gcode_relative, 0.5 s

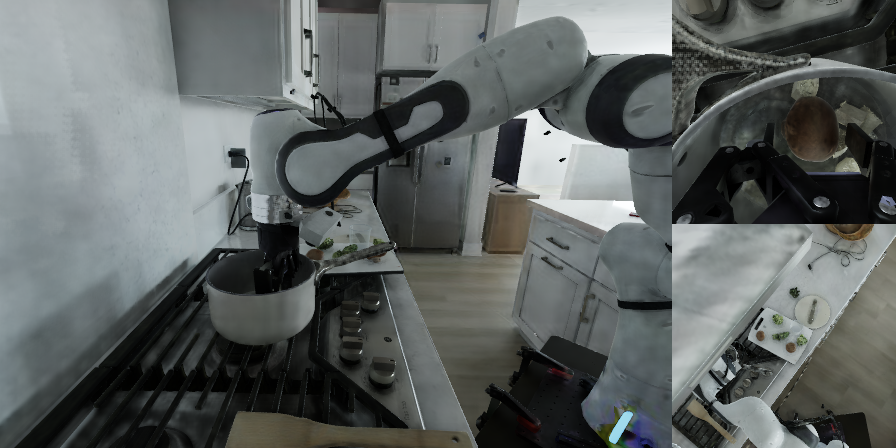R 516 435 92, 0 0 -100, -51 86 0, 65. Camera 50 744 421, 68 -67 -30, -69 -72 2

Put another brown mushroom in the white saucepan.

G91 G1 X3.9 Y-5.9 Z62.9 A0.1 B-0.2 C1.8 S77.8
